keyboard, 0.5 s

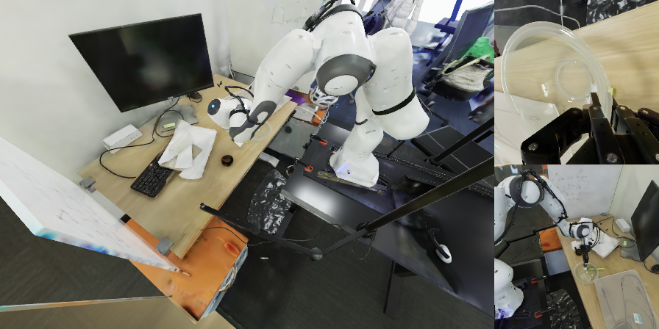R -1 744 706, 38 86 34, -64 51 -57, 13. Camera 801, 0 82 57, 100 0 0

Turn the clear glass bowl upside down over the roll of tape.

> a3 r38 s1 x13
